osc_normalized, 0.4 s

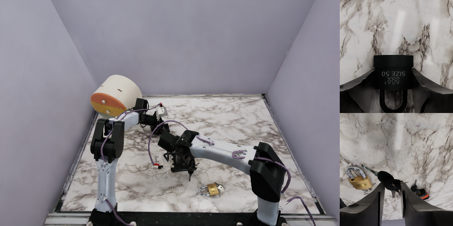R 216 -22 89, 8 4 -100, 99 11 9, 26. L 475 102 34, 15 -84 -51, -97 -22 7, 54. Camera -106 35 824, 66 3 -75, 1 -100 -3

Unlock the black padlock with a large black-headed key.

[0.134, -0.111, 0.012, 0.075, 0.023, -0.451, 1.00, -0.002, -0.010, 0.172, 0.054, -0.029, 0.011, 0.73]
